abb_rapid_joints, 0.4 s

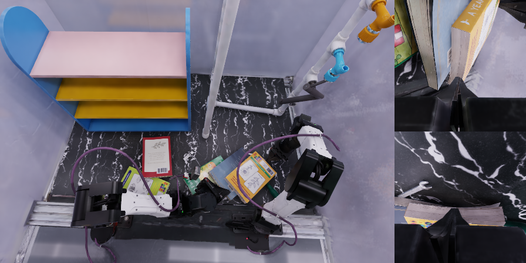R joints -22 105 71 -60 -10 22, 271 -372 44, 0 17 -98, -70 -70 -12, 0. L joints -83 105 52 17 -29 -110, 113 -170 80, 57 -64 -51, 35 -38 86, 0. Camera -28 -41 903, 44 0 -90, 4 -100 2
T_ROB_R: MoveAbsJ [-22.1,104.7,70.6,-60.0,-9.8,22.4], vmax, fine, tool0;
T_ROB_R: g_MoveTo 0.0;
T_ROB_L: MoveAbsJ [-82.7,104.8,52.0,16.7,-29.0,-109.7], vmax, fine, tool0;
T_ROB_L: g_MoveTo 0.0;

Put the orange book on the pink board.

T_ROB_R: MoveAbsJ [-22.0,106.9,69.0,-56.5,-9.6,23.6], vmax, fine, tool0;
T_ROB_L: MoveAbsJ [-81.4,107.7,50.5,22.7,-27.7,-107.3], vmax, fine, tool0;
